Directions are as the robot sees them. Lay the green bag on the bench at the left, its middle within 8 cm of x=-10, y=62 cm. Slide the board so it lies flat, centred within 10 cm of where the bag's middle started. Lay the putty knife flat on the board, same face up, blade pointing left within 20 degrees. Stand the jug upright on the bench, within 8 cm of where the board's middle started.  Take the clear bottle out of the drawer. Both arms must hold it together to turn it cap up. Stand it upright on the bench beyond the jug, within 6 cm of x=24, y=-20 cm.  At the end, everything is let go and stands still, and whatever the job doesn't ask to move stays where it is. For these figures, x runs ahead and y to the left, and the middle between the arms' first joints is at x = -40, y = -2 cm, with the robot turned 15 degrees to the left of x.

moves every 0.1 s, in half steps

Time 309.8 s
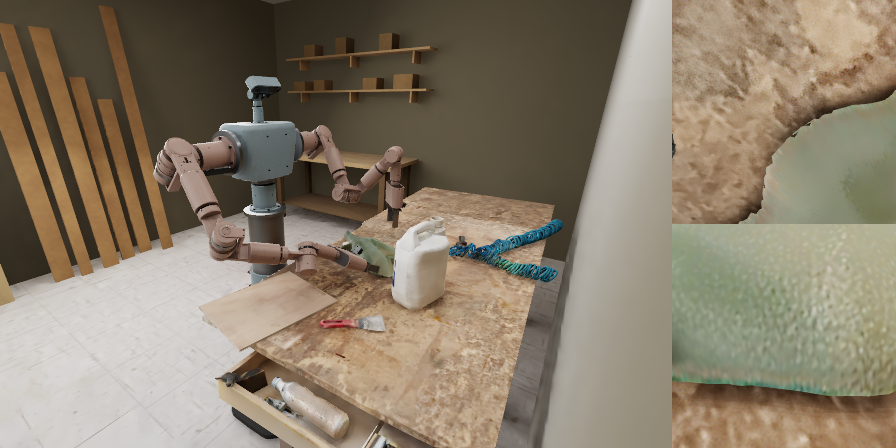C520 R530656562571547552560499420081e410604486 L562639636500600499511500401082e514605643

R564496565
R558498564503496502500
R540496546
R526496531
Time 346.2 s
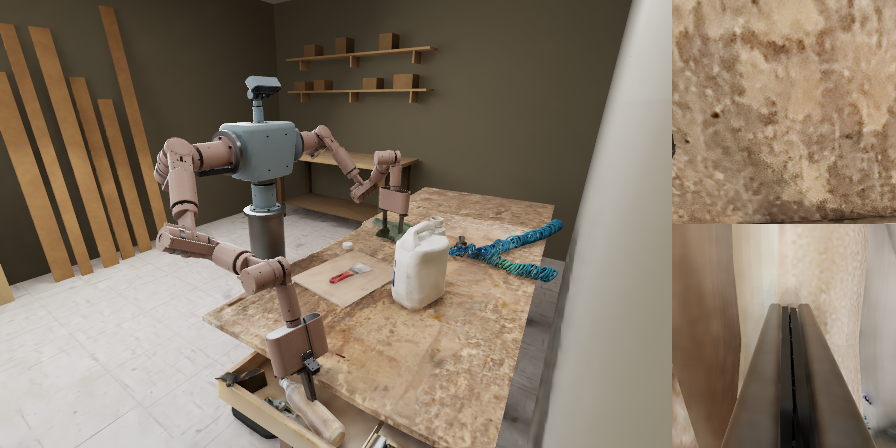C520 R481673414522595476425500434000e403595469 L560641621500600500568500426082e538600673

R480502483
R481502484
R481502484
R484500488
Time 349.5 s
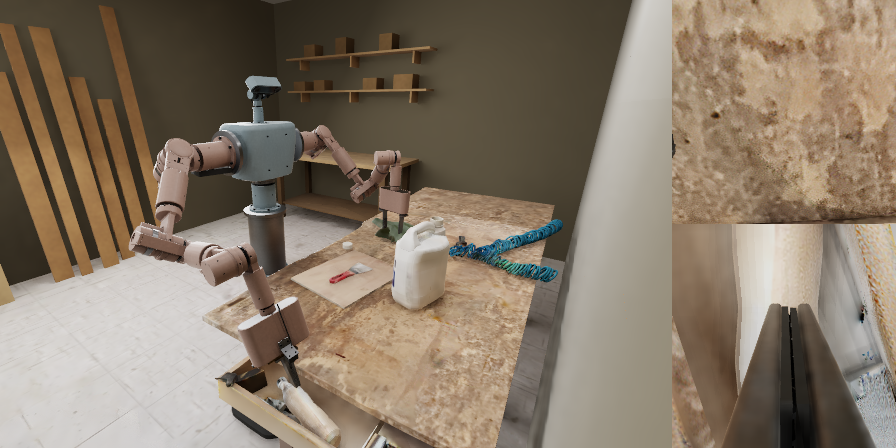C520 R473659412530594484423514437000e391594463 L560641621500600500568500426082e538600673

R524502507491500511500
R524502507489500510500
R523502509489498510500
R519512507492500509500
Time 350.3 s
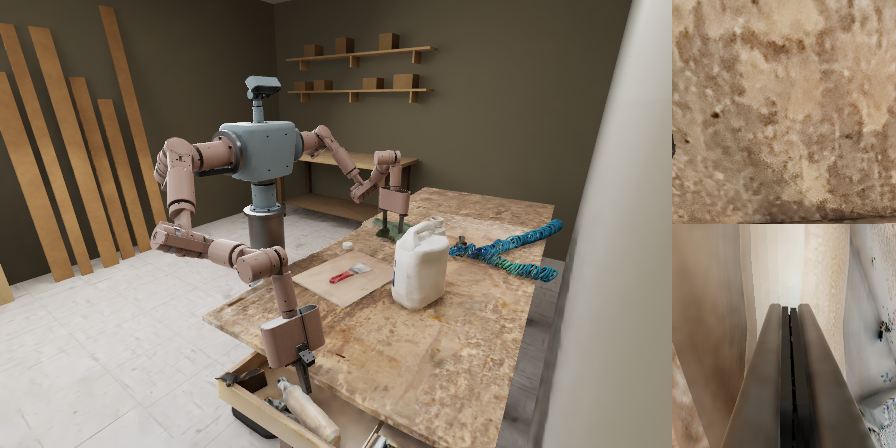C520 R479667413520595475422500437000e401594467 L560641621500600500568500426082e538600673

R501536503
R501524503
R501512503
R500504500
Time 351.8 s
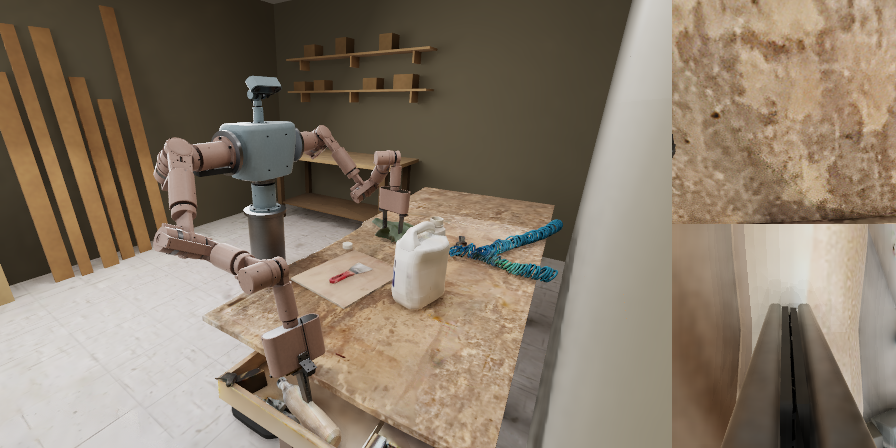C520 R479673413520595475423500437000e402595469 L560641621500600500568500426082e538600673

R500500500
R500500500
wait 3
R500502500
R500504500
R498504499
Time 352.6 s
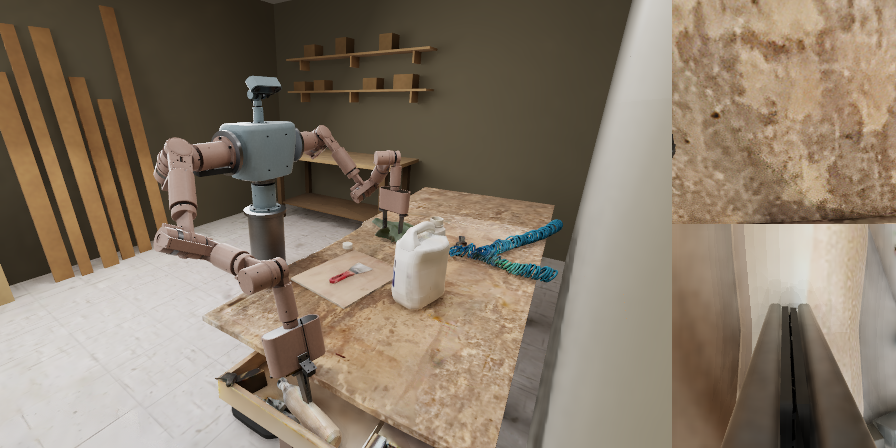C520 R479674413520595475423500437000e402595469 L560641621500600500568500426082e538600673

R494504494
R489504491
R485502489
R485502486
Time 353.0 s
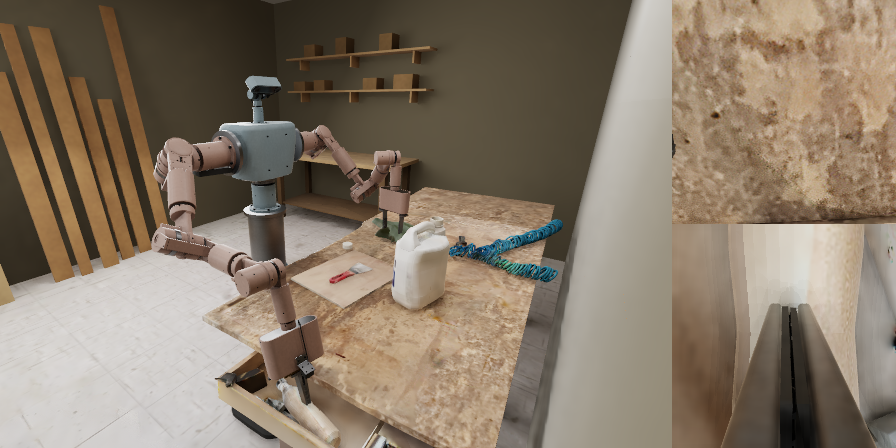C520 R478674412521594475423501437000e400596468 L560641621500600500568500426082e538600673

R485500489
R489498491
R491494495
R495490497
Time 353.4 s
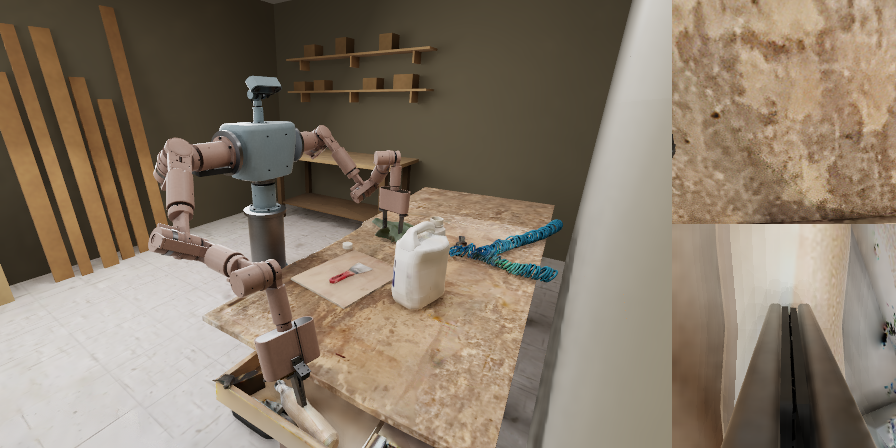C520 R476673410521595475423500437000e399595468 L560641621500600500568500426082e538600673

R498482499
R500476500
R501480498
R501486498
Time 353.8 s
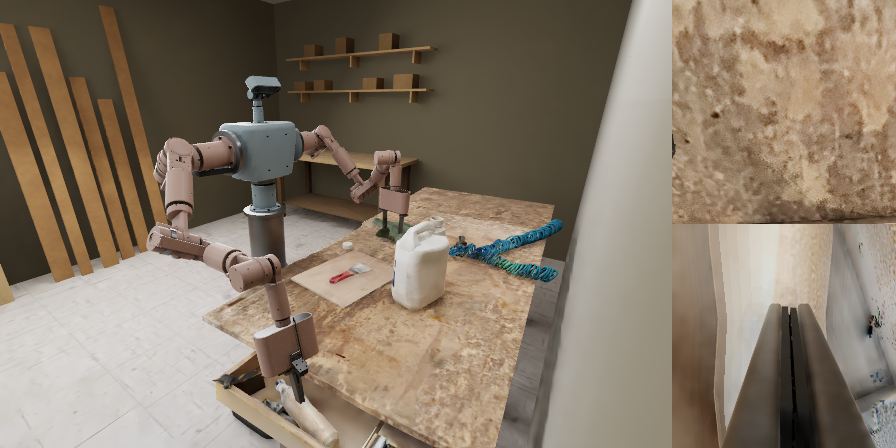C520 R475670410520595475423500437000e398595467 L560641621500600500568500426082e538600673

R500492500
hold
hold
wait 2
R506500494
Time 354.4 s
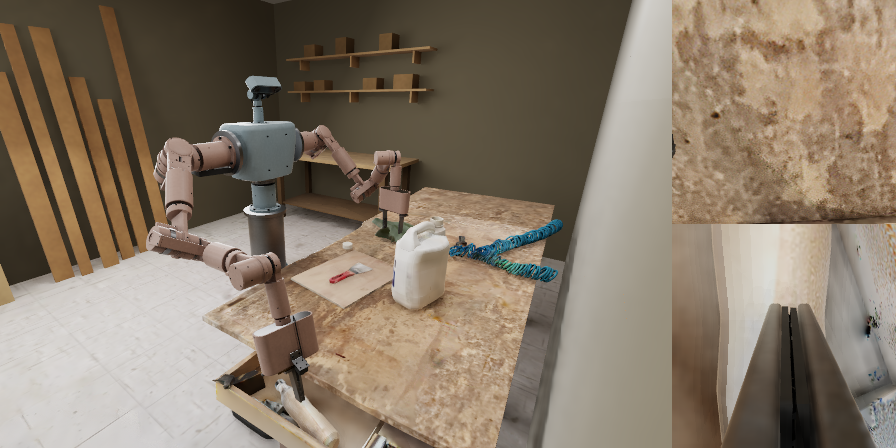C520 R475669410520595475423500437000e398595467 L560641621500600500568500426082e538600673

R513500489497498498500
R527498481494494494500
R538500474492494493500
R542500471492494493500
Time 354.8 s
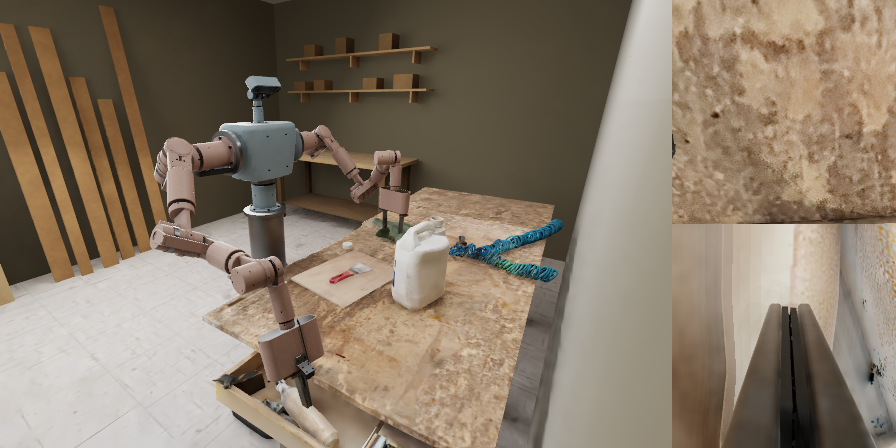C520 R481670406524593472425499434000e402593467 L560641621500600500568500426082e538600673

R543500474495494493500
R529506482496496495500
R518512489
R509510496
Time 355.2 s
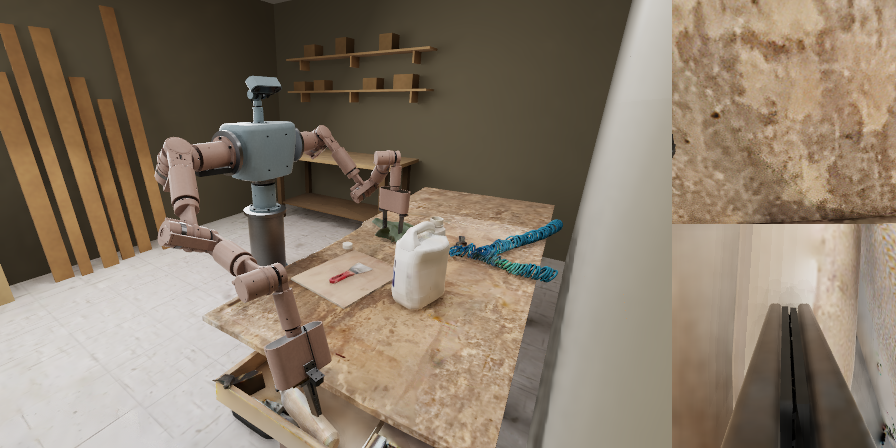C520 R485671402527591470427499432000e406590468 L560641621500600500568500426082e538600673

R504506500
R502504501
hold
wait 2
R502502501
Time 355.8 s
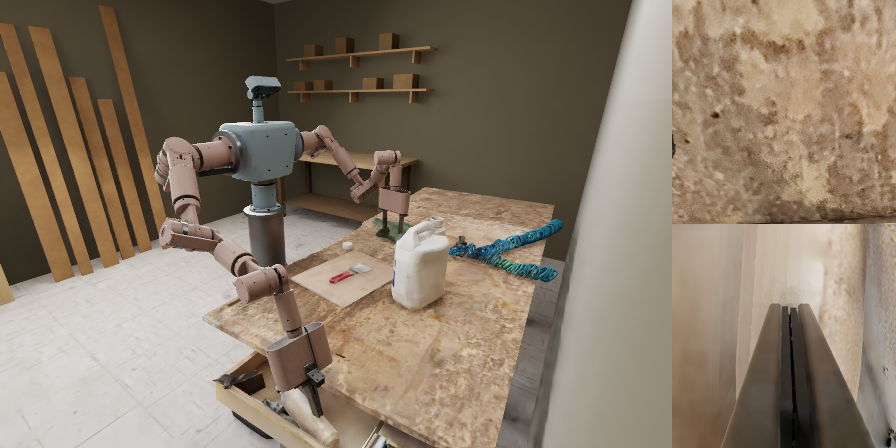C520 R486672402527591470427499432000e407589468 L560641621500600500568500426082e538600673

R500504500
R500504500
R500504500
R500504500
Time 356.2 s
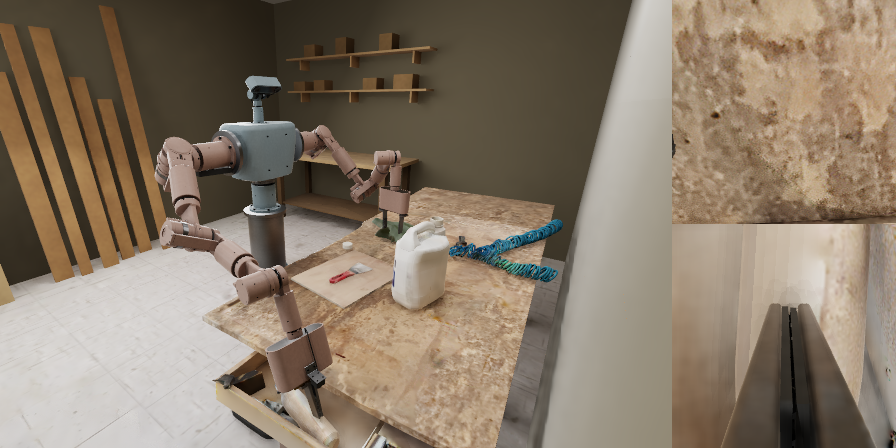C520 R486673402527591470427499432000e407589468 L560641621500600500568500426082e538600673

R500506500
R500506500
R500500500
R500500500
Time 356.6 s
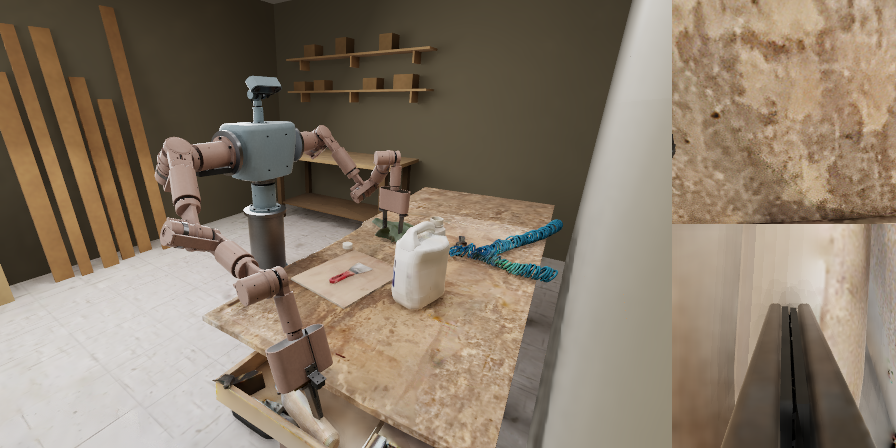C520 R486673402528591470427499432000e408589469 L560641621500600500568500426082e538600673

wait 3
R500502500
R500504500
R498504499
R494504494
R491504492
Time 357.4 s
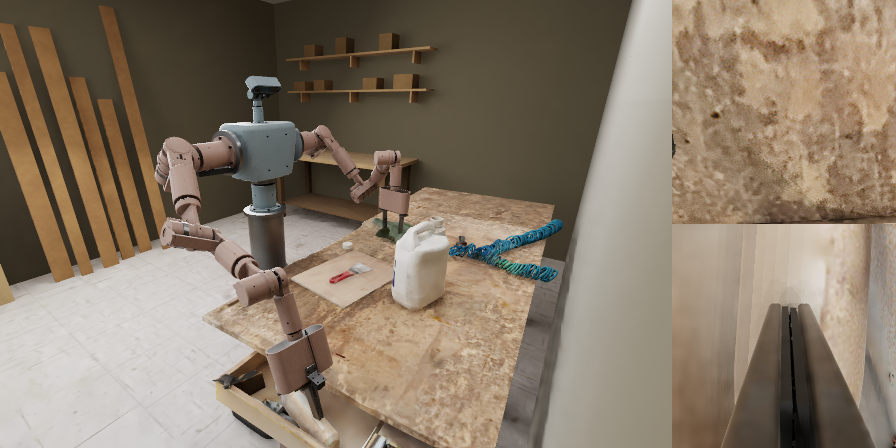C520 R486673401528591470427500432000e408589468 L560641621500600500568500426082e538600673

R488502488
R483502485
R485500489
R489498491
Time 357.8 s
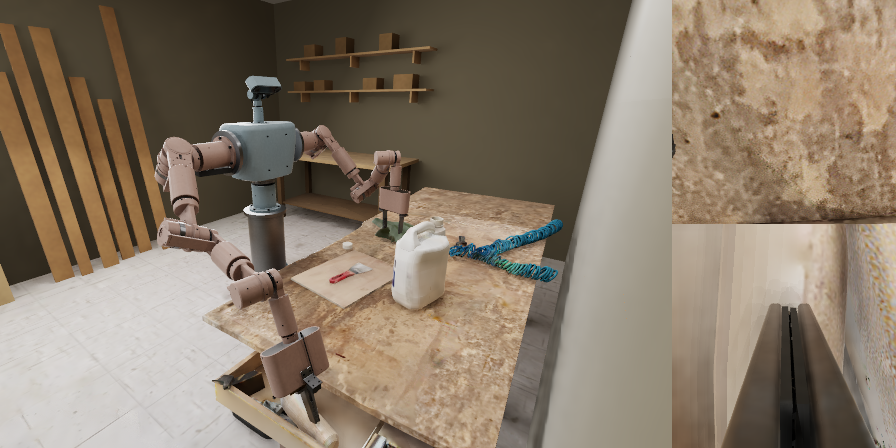C520 R484673399528591469427500432000e406589467 L560641621500600500568500426082e538600673

R494494494
R497490498
R498482499
R498476499
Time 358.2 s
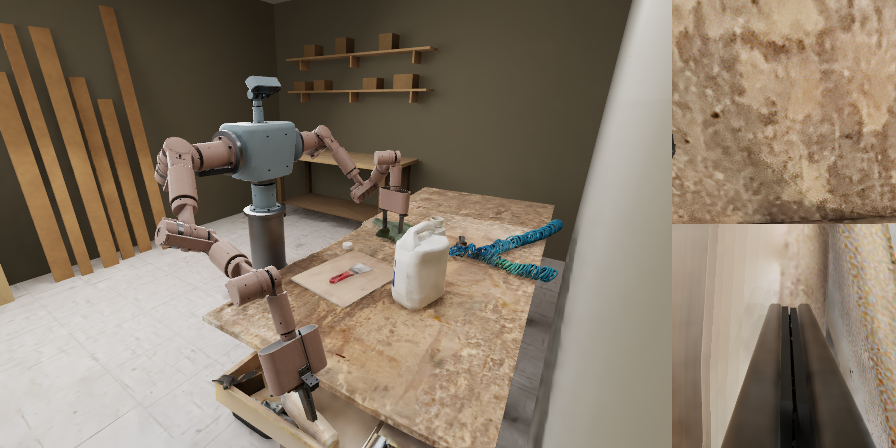C520 R483671398528591470427499432000e405589467 L560641621500600500568500426082e538600673

R498482499
R498488499
R500494500
hold
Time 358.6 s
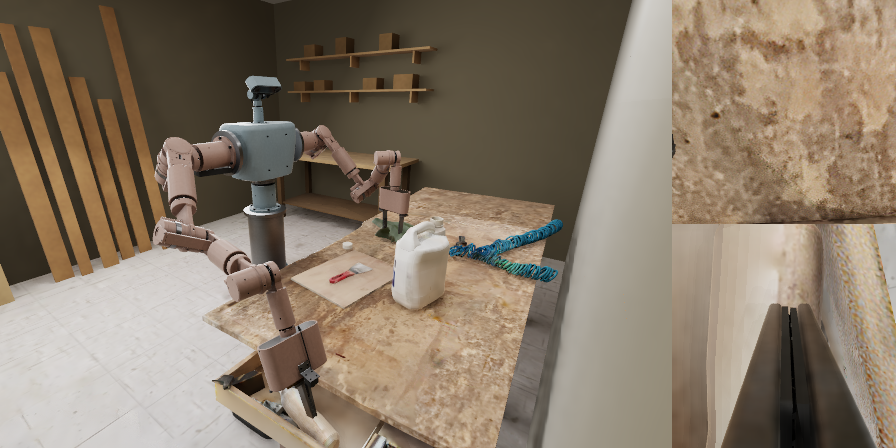C520 R483668398528591470427499432000e405589466 L560641621500600500568500426082e538600673

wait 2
R500502507502500501500
R502502513503500502500
R502506520504500505500
R504508525506502506500
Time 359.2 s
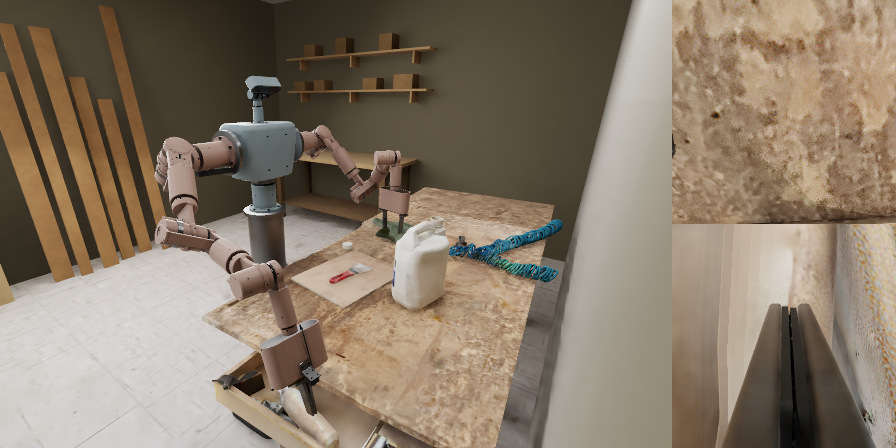C520 R483669401525593472427500432000e406588467 L560641621500600500568500426082e538600673

R505512519505500503500
R505512512503500502500
R503510506
R503506502
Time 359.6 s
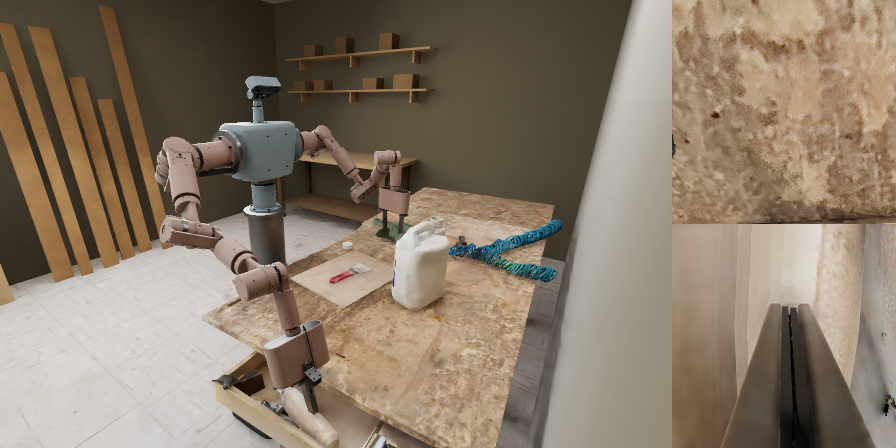C520 R483672404524594474426500432000e408587468 L560641621500600500568500426082e538600673

hold
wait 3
R500502500
R500504500
R500504500
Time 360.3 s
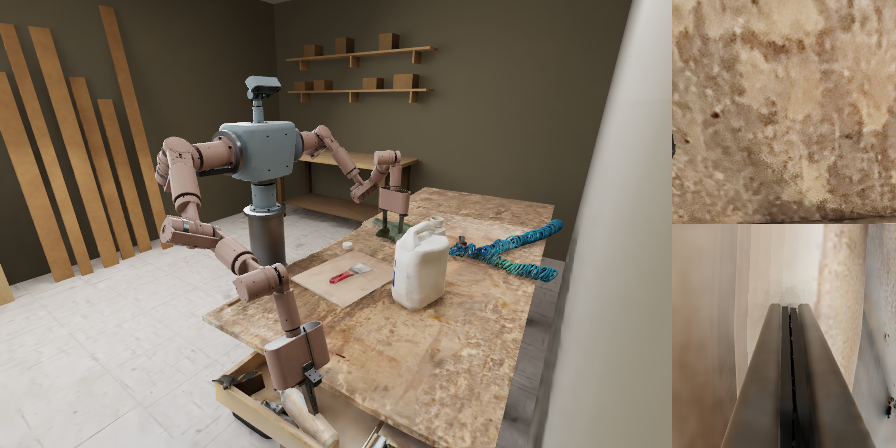C520 R483672404524594474426500432000e409587468 L560641621500600500568500426082e538600673

R500506500
R500506500
R499506502
R500500500
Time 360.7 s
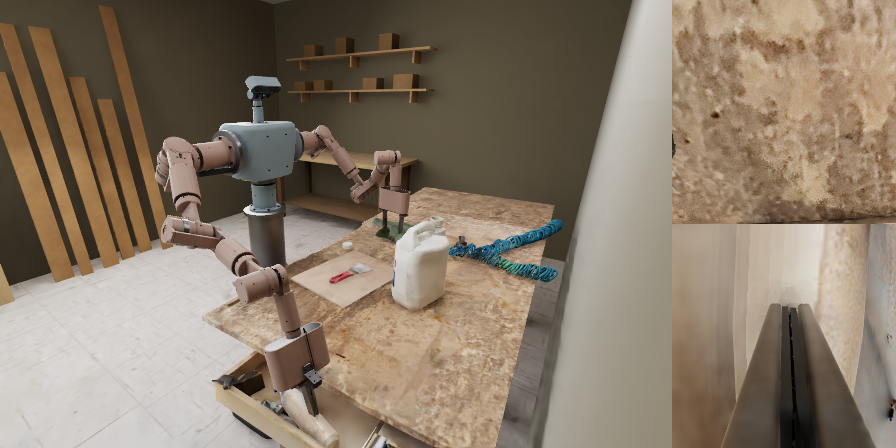C520 R483673404524594474426500432000e409587468 L560641621500600500568500426082e538600673

R500500500
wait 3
R500502500
R498504499
R498504499
R496504495
R492504491
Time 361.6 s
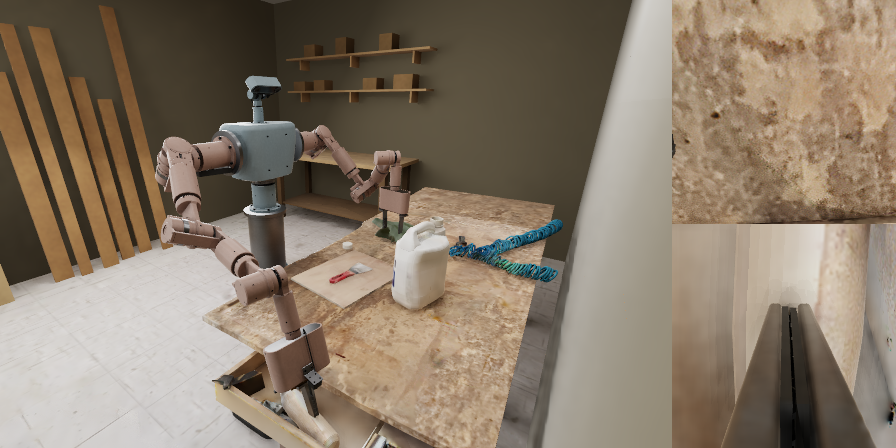C520 R483674403524594474427500432000e409587468 L560641621500600500568500426082e538600673

R486502487
R485500486
R485500489
R489498491
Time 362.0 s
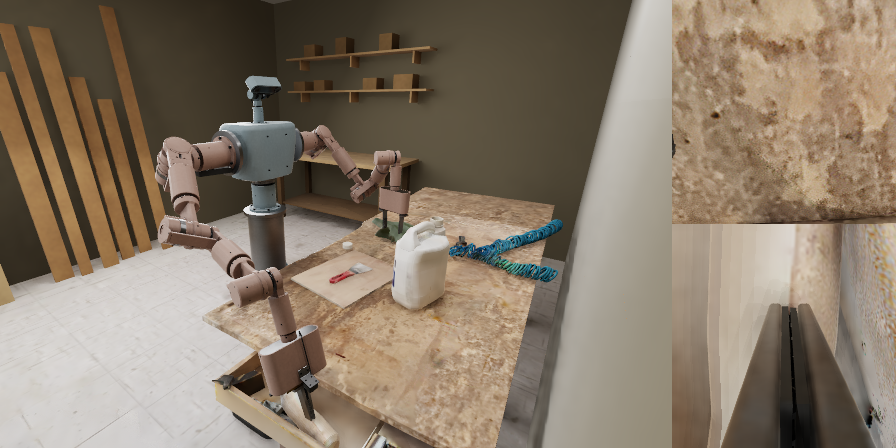C520 R482673401525593474426500432000e408587467 L560641621500600500568500426082e538600673

R494492494
R497488498
R498482499
R498478499
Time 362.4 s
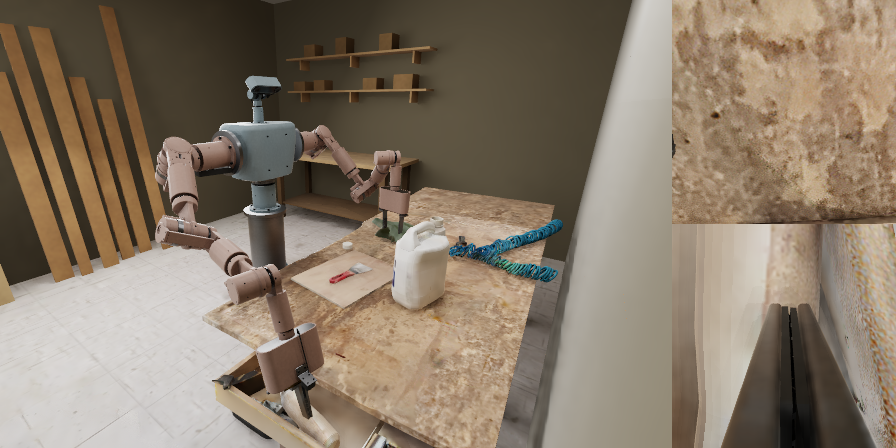C520 R480671401524594474426500432000e406587466 L560641621500600500568500426082e538600673

R498482499
R498488499
R500494500
hold
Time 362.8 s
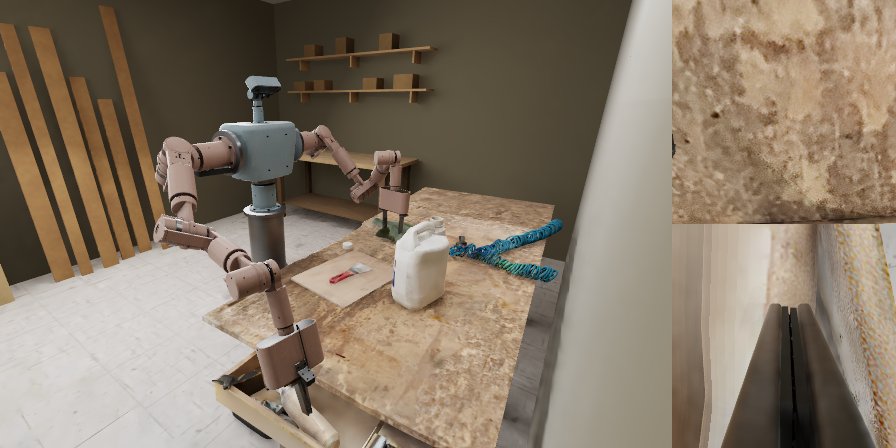C520 R480668401524594474427500432000e405587465 L560641621500600500568500426082e538600673

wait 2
R500494500501500498540
R500486500503500499540
R496472502505500496540
R493464508507500495525
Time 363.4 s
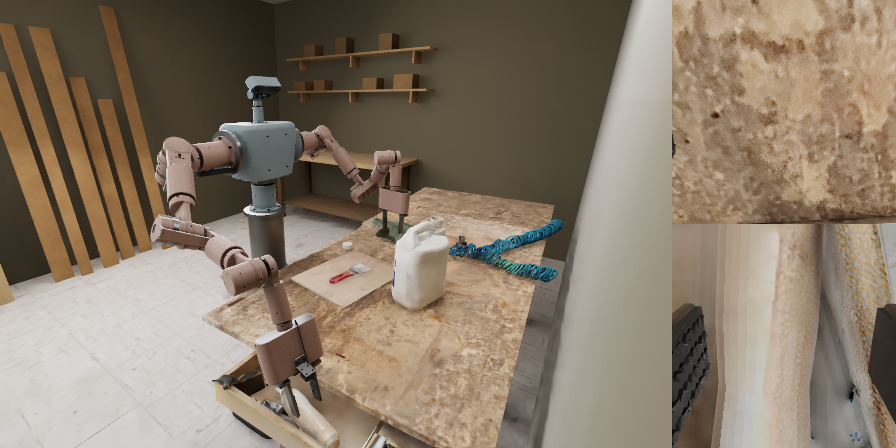C520 R480664401526594477427503432058e403587464 L560641621500600500568500426082e538600673

R481470517507500495510
R471480527508500493500
R463490532508500493500
R459496534507502495500
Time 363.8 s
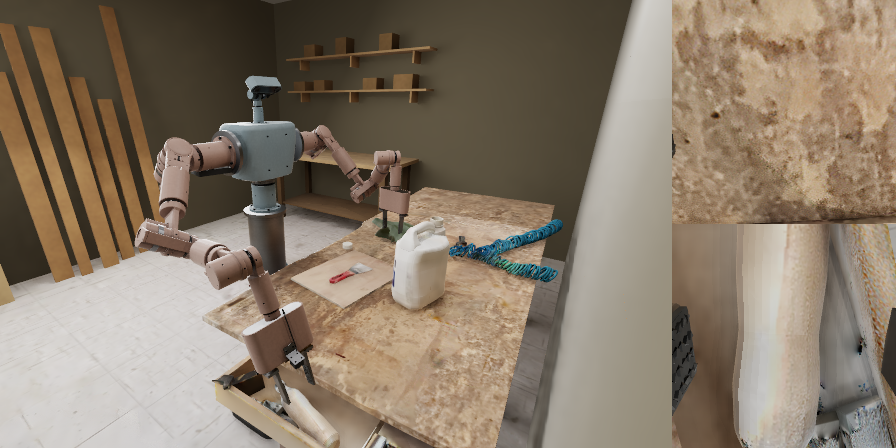C520 R474660408530594483427511433064e393592462 L560641621500600500568500426082e538600673

R459498534507500495500
R462496533507500495500
R470498524
R480500514503500499500
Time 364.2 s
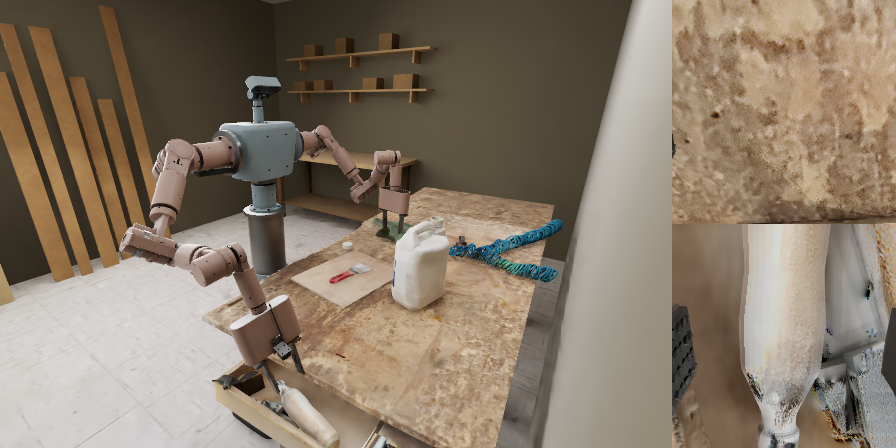C520 R468659414533593487427516434064e384596462 L560641621500600500568500426082e538600673

R490500506
hold
hold
hold
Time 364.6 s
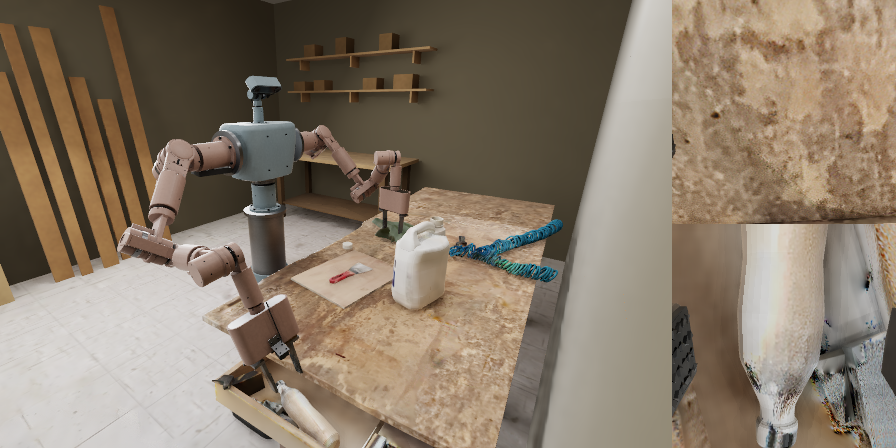C520 R467659414533594487427517434064e383597461 L560641621500600500568500426082e538600673

R506500497498500499460
R514500492496498500460
R526502483492498502460
R538502478491500504472
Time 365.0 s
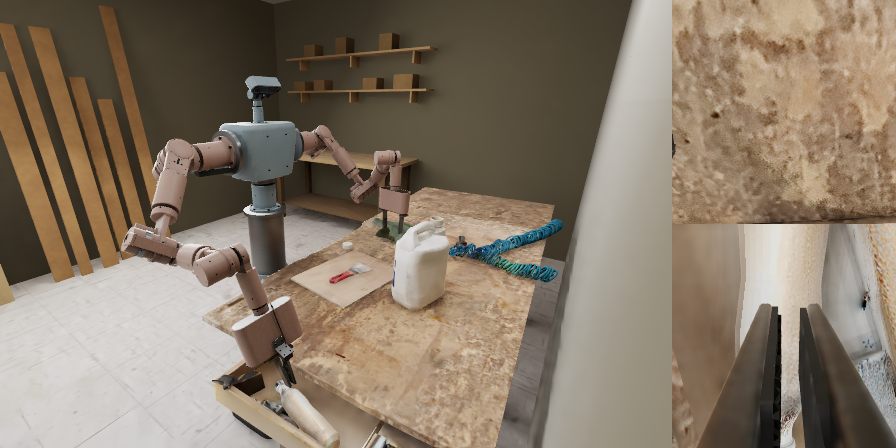C520 R470660412532593484427513433002e386596462 L560641621500600500568500426082e538600673

R546500476489500503495
R549500475487498502500
R549502475486498504500
R547502474486498504500
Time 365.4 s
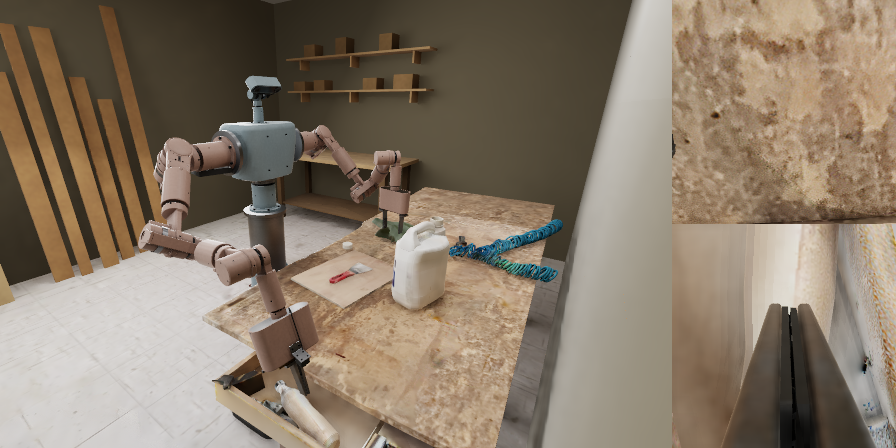C520 R480660406530592475427505432000e397592464 L560641621500600500568500426082e538600673

R543508479489498503500
R535516483492500502500
R521530491
R513540498
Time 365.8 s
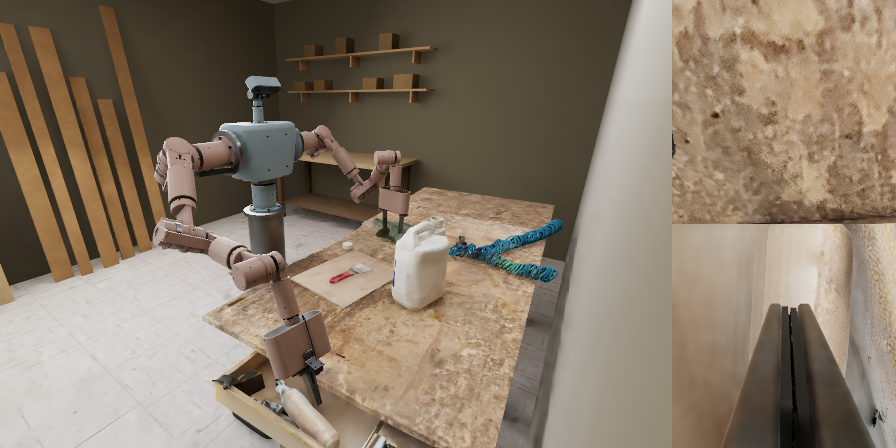C520 R486665402529591470427500431000e404590466 L560641621500600500568500426082e538600673

R504540500
R502534501
R500522500
R501512503
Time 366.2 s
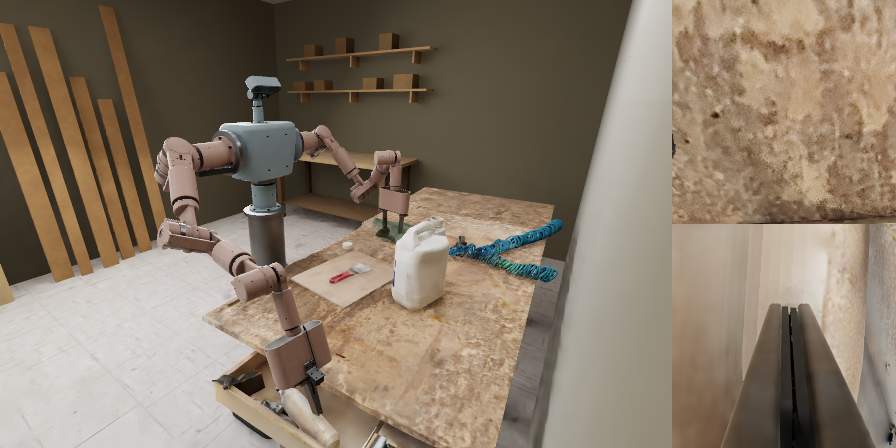C520 R486671402528591470427500431000e406590468 L560641621500600500568500426082e538600673

R502506501
hold
hold
hold
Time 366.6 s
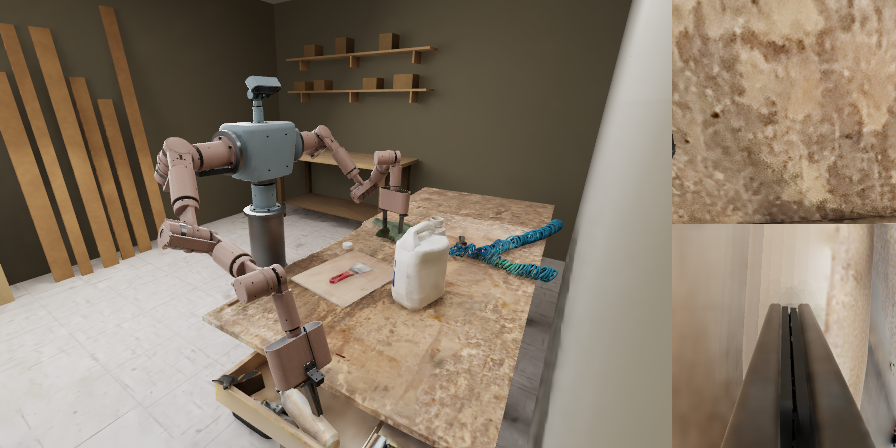C520 R486672402528591470427500431000e406590468 L560641621500600500568500426082e538600673

hold
R500502500
R500504500
R500504500
R500506500
R500506500
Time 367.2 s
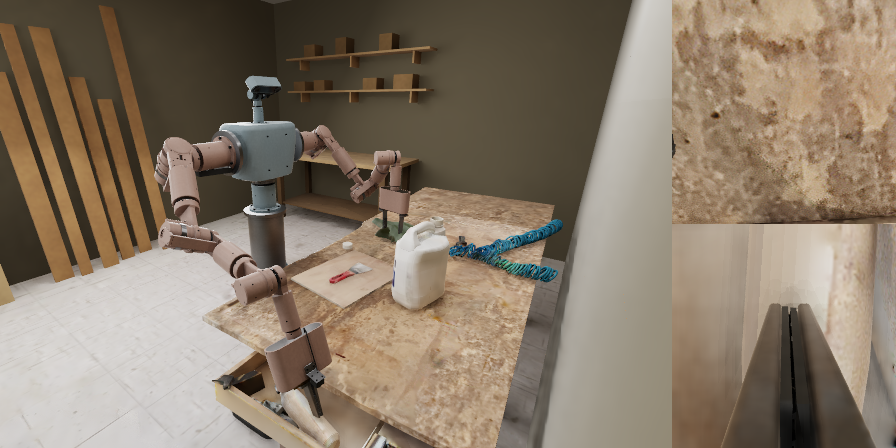C520 R486673402528591470427500431000e406590468 L560641621500600500568500426082e538600673

R500504500
R500504500
R500504500
R500500500
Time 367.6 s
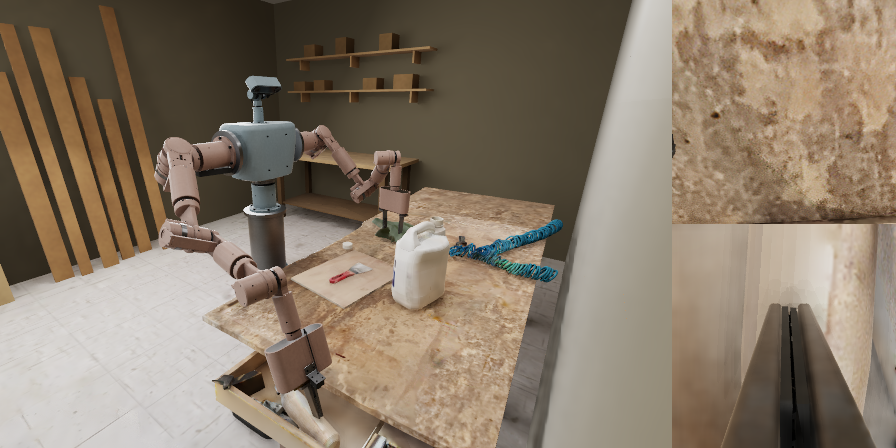C520 R486673402529591470427500431000e407590468 L560641621500600500568500426082e538600673

R500500500
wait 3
R500502500
R500504500
R498504499
R494504494
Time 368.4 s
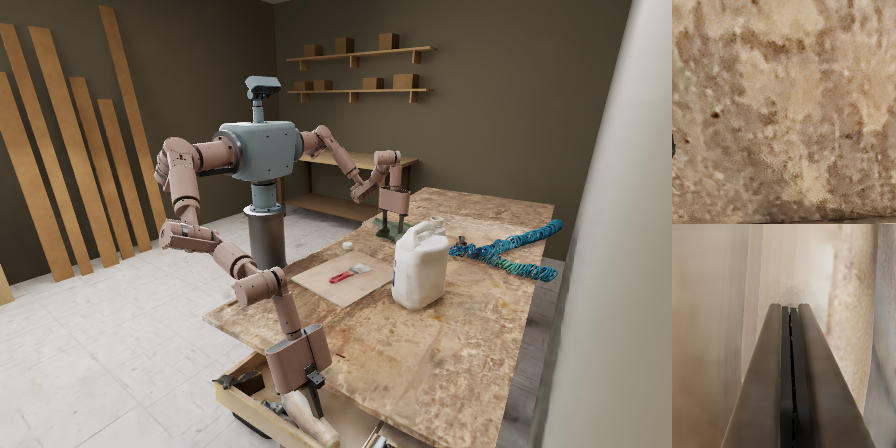C520 R486673402529591470428500431000e407590468 L560641621500600500568500426082e538600673

R492502491
R488502488
R483502485
R486500487
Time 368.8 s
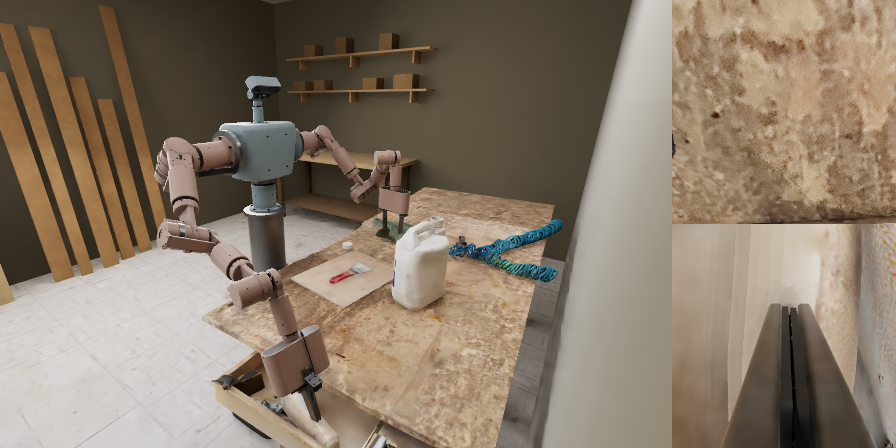C520 R485673400530591470428501431000e406590468 L560641621500600500568500426082e538600673

R489498491
R493492496
R495488497
R498484499
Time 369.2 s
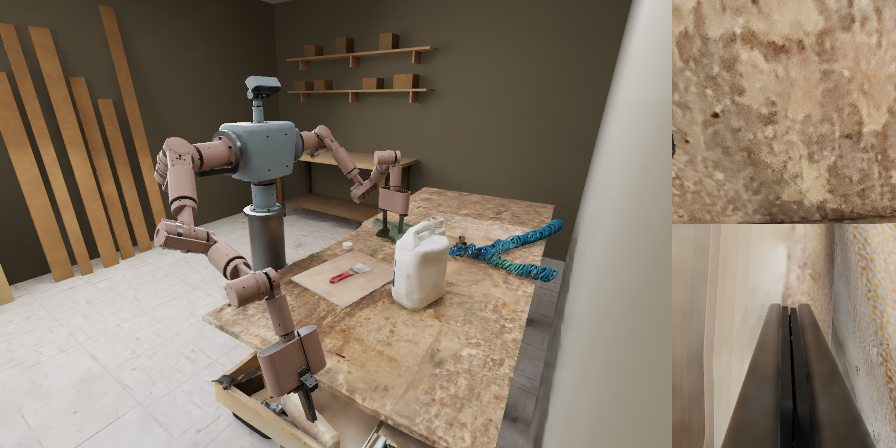C520 R483672399529591470427500431000e404590467 L560641621500600500568500426082e538600673

R499478497
R499482497
R498488499
R500492500
